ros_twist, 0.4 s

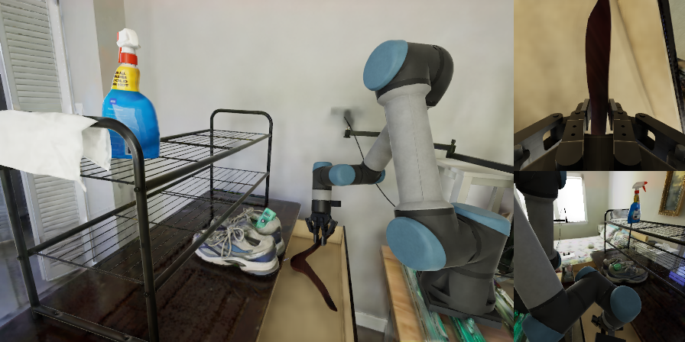R 359 -211 -54, -11 33 -94, -90 37 24, 21. Camera 308 691 447, 33 -91 -26, -94 -35 5

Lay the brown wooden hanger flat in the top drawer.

twist: {linear: {x: 0.011, y: 0.002, z: -0.036}, angular: {x: 0.01, y: -0.21, z: -0.01}}
gripper: {position: 0.000}
